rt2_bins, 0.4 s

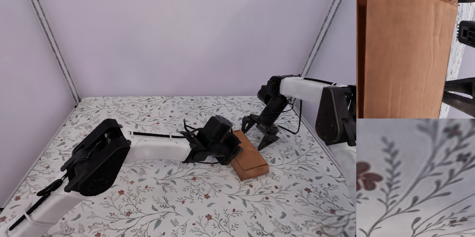R 430 -265 30, -23 41 -88, -90 -43 4, 94. L 360 -196 59, 41 -76 -50, 24 -44 86, 0. Camera -91 8 578, 77 2 -64, 2 -100 -2

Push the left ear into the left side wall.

0 130 121 135 128 128 128 0 128 127 129 127 127 127 255
